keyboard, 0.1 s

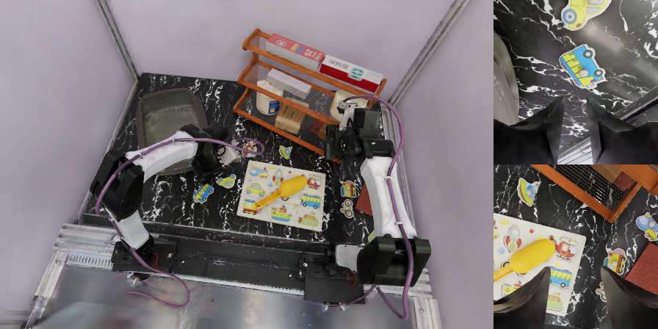R 286 762 467, -7 77 64, 100 2 9, 53. L -142 890 431, 9 99 6, 46 1 -89, 26. Camera 975, 1 88 48, 100 -1 0

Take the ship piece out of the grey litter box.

R> x1 L> a8 r14 w14 i1 q3
